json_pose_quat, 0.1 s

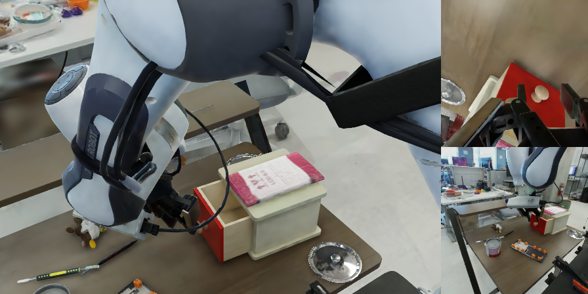R 576 6 105, -4 -41 -91, 87 43 -23, 45. Camera 23 259 732, 68 -41 -60, -51 -86 0
{"arm": {"position": [0.576, 0.006, 0.105], "rotation": [0.086, 0.498, 0.841, -0.191], "gripper": 0.045}}

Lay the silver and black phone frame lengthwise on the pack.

{"arm": {"position": [0.556, 0.022, 0.106], "rotation": [0.055, 0.405, 0.899, -0.155], "gripper": 0.049}}
